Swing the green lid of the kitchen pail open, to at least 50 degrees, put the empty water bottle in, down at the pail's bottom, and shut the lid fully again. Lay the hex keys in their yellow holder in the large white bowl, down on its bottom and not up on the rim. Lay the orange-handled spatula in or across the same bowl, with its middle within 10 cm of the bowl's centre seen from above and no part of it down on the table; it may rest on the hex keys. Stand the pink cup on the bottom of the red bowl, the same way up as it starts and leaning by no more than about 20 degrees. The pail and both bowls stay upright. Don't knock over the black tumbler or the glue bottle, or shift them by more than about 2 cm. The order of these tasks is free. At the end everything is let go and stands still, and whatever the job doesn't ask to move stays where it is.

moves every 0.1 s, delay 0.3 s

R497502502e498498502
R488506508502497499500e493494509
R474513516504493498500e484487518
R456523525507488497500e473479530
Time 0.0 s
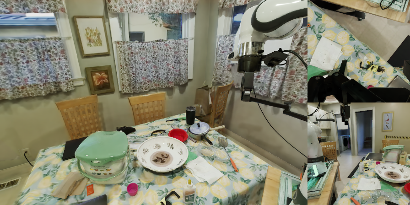C520 R587558389488595472455470416089e658496309

R439535531509483496500e459473542
R425547533510478495500e444469551
R413559531511474494500e430470557
R403570526511470494500e417474560
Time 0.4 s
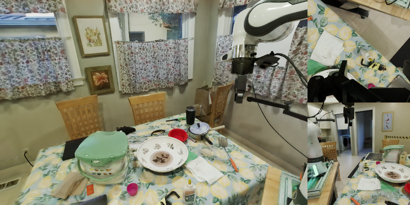C520 R579562393490596476460474412089e655493313

R395580516511466494500e406481560
R391589504511463495500e398490557
R422565503507472496500e422497540
R424570493507471497500e420505535
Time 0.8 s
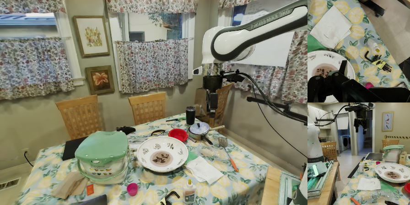C520 R550582400499599487486487402089e636486329

R423575483506469500500e418513529
R417586467506465502500e413520525
R419596451505463502500e409528522
R429598443503465502500e410534516
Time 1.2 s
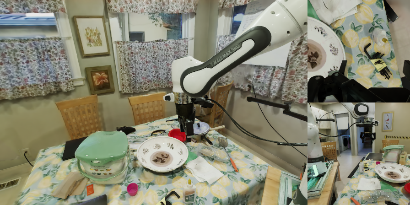C520 R525605395504600495516495401089e611485340

R442591443502468502500e419537510
R455577450501473502500e432536505
R466559462501478502500e449531503
R475537477501485502500e466522501
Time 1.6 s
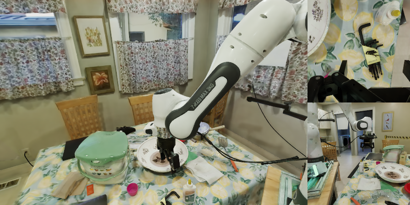C520 R505634376502600499548498412089e589492345

R483518492501490502500e482513501
R487504501501494502500
R490497505501496502500
R492495506501497502500
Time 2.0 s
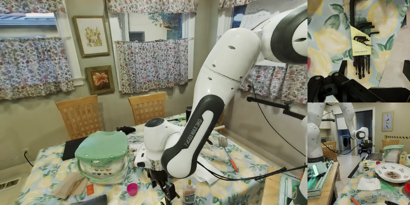C520 R498650364502600499562498422089e575499345

R494496505
R495497505
R496497504
R498498504
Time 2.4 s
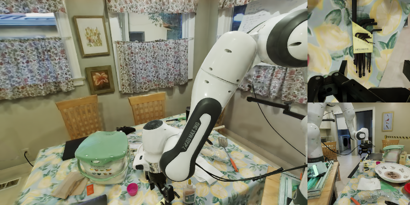C520 R497650364501600499563499423089e574500345

R500499503
R501500502
hold
hold
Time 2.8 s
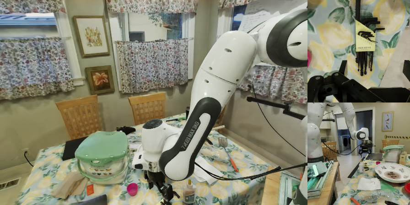C520 R496649365500600500565500424089e574500345

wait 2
R501511500
R501522502
R501536503500501500494
R501545504500501499494
R500547505
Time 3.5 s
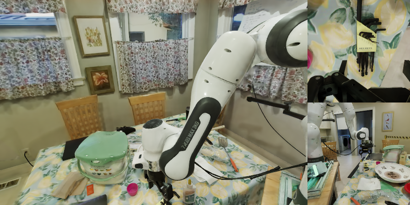C520 R496650366500600500565500424089e572502346

R498542505
R495535505
R494528505
R494522504
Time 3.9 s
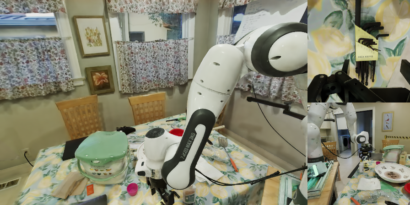C520 R497662366500600500564500423082e567507348

R495518504
R496513503
R496511502
R496511502
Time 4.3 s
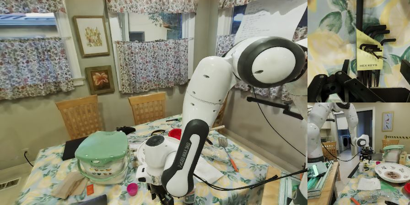C520 R497669367501600500564500423082e562511349

R497512502
R497512501
R497511501
R497510501
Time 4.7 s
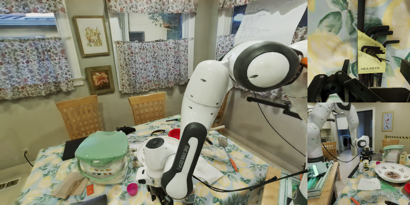C520 R497671368500600500564500423082e561513350

R497507502
R497506502
R497504501
R497504501
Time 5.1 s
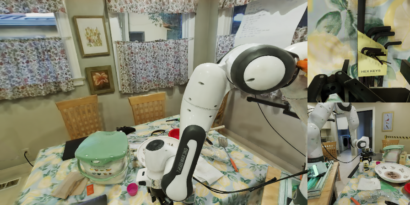C520 R497673367501600500564500423082e560515350

R497503501
R498504501
R498503501
R499503501
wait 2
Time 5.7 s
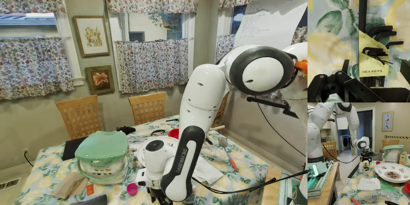C520 R496674368500600500564500423082e559515350

hold
hold
hold
R500499499500500500460
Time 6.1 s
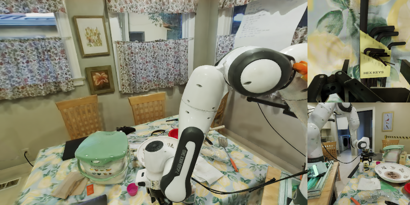C520 R496675368501600500564500423082e559516350

R500499499500500500460
R500499499500500500460
R500499499500500500460
R500499499500500500460
R500498499500500500460
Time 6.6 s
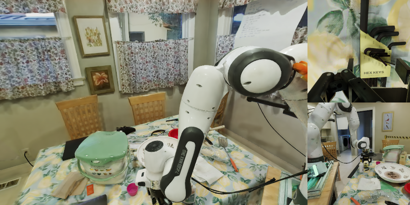C520 R496675368501600500564500423060e559516350

R501498499500500500460
R501498499500500500460
R501488499
R501478500
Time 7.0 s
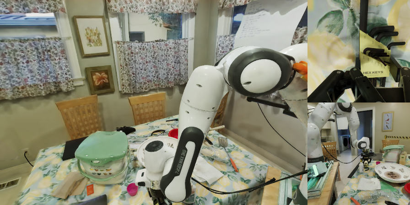C520 R496675368500600500564500423049e559516350

R501457503
R502436505500501500490
R506423516499503499490
R511417526499506499490
R515432536499508499490
R517450541499509499490
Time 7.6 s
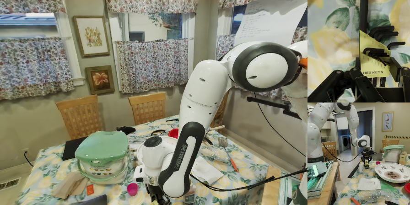C520 R494667369499600501564501423049e562512350

R517466542498510498490
R514481527498508498490
R510487527497508498490
R505489529497509499490
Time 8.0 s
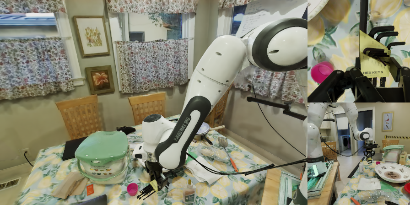C520 R495649383499600502557503418049e573503351

R502488536497510499490
R500490529497508499490
R499492533497508499490
R498495535497509500490
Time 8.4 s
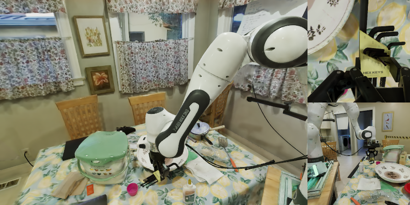C520 R498647392500600502551502414049e575502353

R498496540497510500490
R498497531497508499490
R498497533497508499490
R497496535497509499490
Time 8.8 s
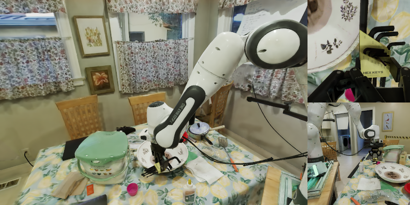C520 R499645403499600502544502410049e575503356

R496495540497511500490
R496496532497509500490
R496496534497509500490
R496496535497509500490
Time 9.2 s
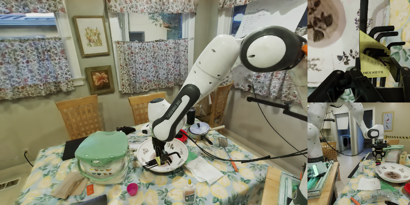C520 R500645416500600503536502407049e574505361

R496496541497511500490
R496496531497509500490
R496498534497509500490
R495499536496510500490
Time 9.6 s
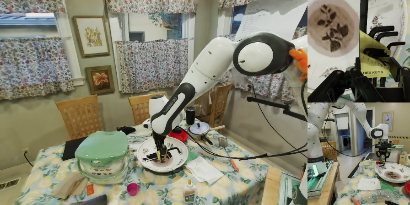C520 R501645427500600503528503404049e573508365

R495500541496512500490
R495509542497512500490
R494519541497511500490
R493523532497510500490
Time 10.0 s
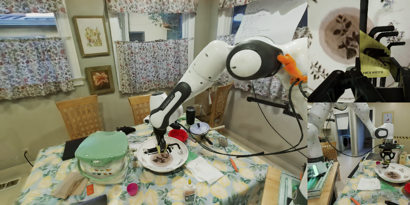C520 R502645438500600502521502402049e572512369

R492533522497508500490
R491536513497507500490
R490534507497506501490
R489530504498505501490
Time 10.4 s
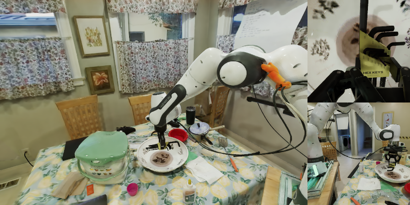C520 R504651450501600502514502401049e569520375

R488524503499504502490
R487519503499504503490
R488514502499504503490
R488510502499504503490
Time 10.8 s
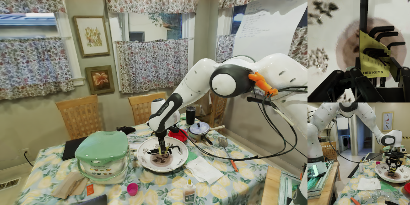C520 R504662451503600501512500401049e566527378

R488508501499504503490
R489507501499504503490
R489506501499504503490
R489506501499504503490
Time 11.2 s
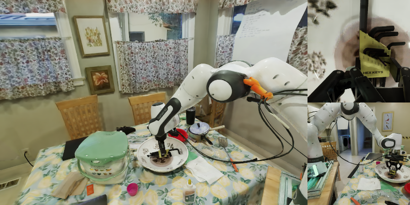C520 R504667451503600501512500401049e565531379

R489506501499504504490
R489504500499504504490
R490503500499504503490
R490500500499504503490
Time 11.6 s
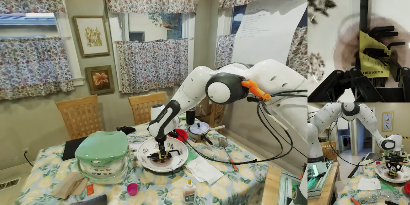C520 R504669451503600501512501401049e564532380

R490499500499504503490
R490498500499504503490
R490498500499504503490
R492498500499504503490
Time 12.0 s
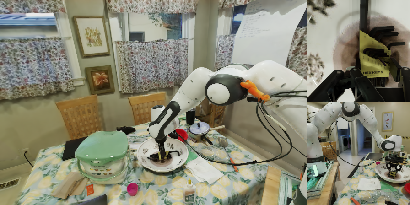C520 R504670452503600501512501401049e564533380

R495499500499503502490
R498500500
hold
hold
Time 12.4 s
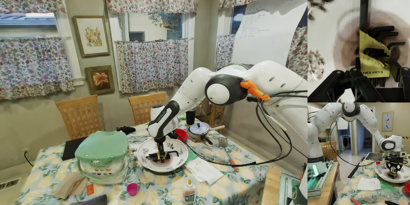C520 R501669451500600500509500400049e564533380

R500500500500500500521
R500500500500499500521
R500499500500499500521
R501500499500499499514
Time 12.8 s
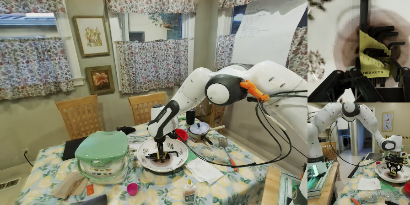C520 R501670452500600500508500400049e564534381

R503491497
R504481496
R501460492499501499500
R499441486499502499500
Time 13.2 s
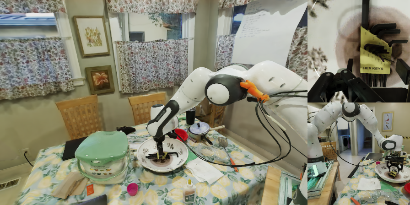C520 R500669452499600501508501400070e564533380

R493436468499507500500
R489438452499511500500
R489457441499513500507
R491476438499514500507
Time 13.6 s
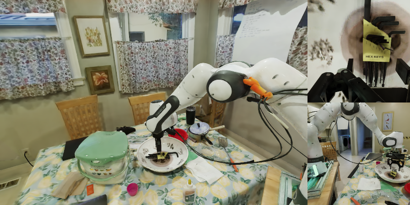C520 R496657453496600502506502400070e565528377

R493490442499515500506
R500497460500512500500
R499500465501512501506
R497501465502514502506
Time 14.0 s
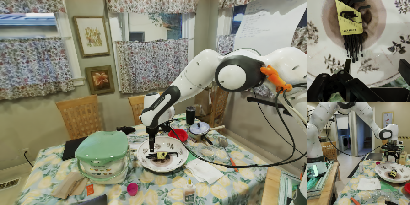C520 R487646437494600501493501400077e566519370

R492501460502515503506
R495499466502512502500
R494499464502512502505
R493499464502513502505
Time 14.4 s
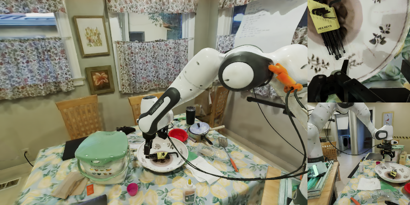C520 R483648427491600503480501402083e564517364

R491499461502515503500
R495499468502511502500
R494499466502512502500
R493500466502513502500
